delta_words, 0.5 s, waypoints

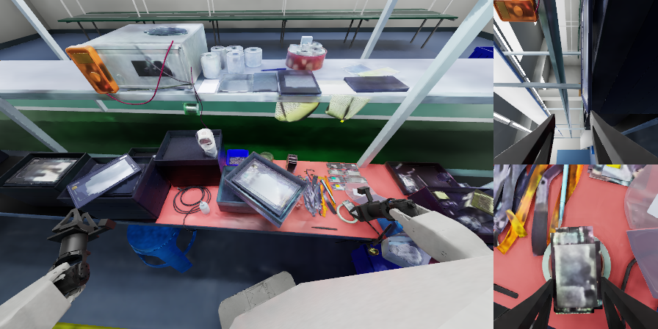R 507 724 294, -17 92 36, 96 6 28, 51. L -595 528 210, -46 0 89, 0 100 1, 39. Base. Head -18 50. Camera 788, -1 78 63, 100 1 0

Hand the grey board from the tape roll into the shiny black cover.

R right 1 up 4 away 2 tipaway 0 close 13 L right 6 up 4 near 4 tipnear 1 tipright 1 open 1 B500500500
